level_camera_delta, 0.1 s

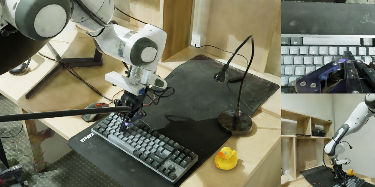R -58 759 887, -31 88 -35, -75 0 66, 0. Camera 814, 0 57 82, 100 0 0

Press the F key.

R500502502500500500499
